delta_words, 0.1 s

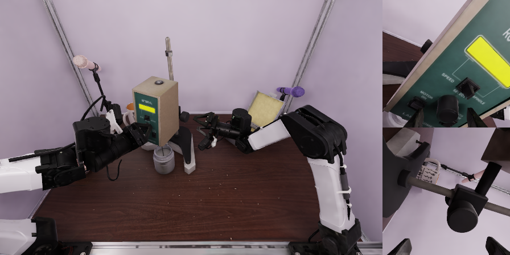R 28 473 602, -91 5 40, -19 -93 -33, 80. L -151 368 437, 45 22 87, 74 -64 -22, 46. Camera 641, 0 63 77, 100 0 0

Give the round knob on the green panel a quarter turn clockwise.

R up 21 tipaway 1 cw 1 tipleft 1 open 1 L left 1 up 5 away 1 tipaway 1 ccw 1 tipright 2 close 1
